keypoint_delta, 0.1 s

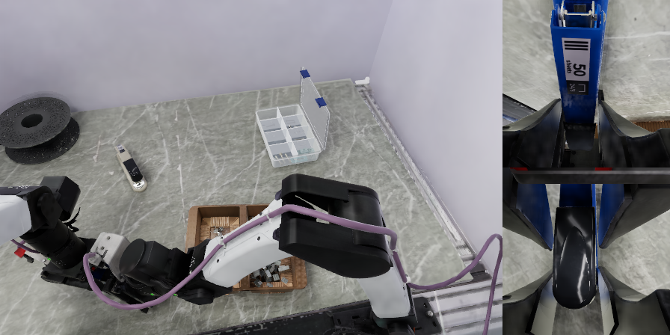R -240 692 252, -79 58 21, 25 0 97, 38. L -279 669 260, 17 98 -5, 25 1 97, 39. Camera 711, 0 77 63, 100 0 0

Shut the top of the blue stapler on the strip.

R500500500502500507498500493 L501500501499500495500499504
